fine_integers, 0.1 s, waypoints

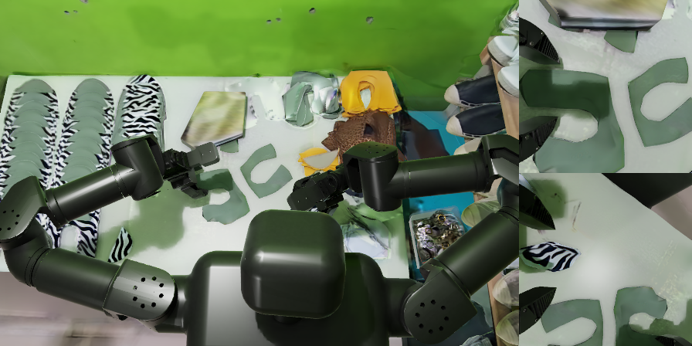R 260 -67 89, -9 31 -95, 87 48 8, 72. L 348 221 28, 12 -29 -95, -96 -28 -3, 66. Camera -24 45 1207, 32 1 -95, 1 -100 0
25975,-6694,8943,-14475,-24973,-3371,7238,34806,22111,2761,23561,-17714,4068,6619

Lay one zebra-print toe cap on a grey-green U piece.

26041,-6623,8953,-14343,-25026,-3501,7333,34967,22165,4728,23621,-17657,4136,6698
